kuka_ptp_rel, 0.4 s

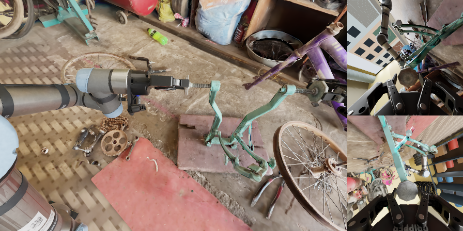R joints -86 -128 -51 -182 169 19, 594 -279 407, -26 97 0, -90 -24 35, 66. L joints -87 -107 -116 42 12 -230, 495 84 407, 27 -96 0, 61 17 -77, 69. Camera 152 4 751, 54 19 -82, 33 -94 -1

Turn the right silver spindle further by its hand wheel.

R: PTP_REL {A1 0.02, A2 -0.37, A3 0.58, A4 -0.92, A5 -0.27, A6 -32.07}
R: GRIP(81.0)
L: PTP_REL {A1 0.03, A2 0.70, A3 -0.53, A4 -3.13, A5 -0.18, A6 -40.77}
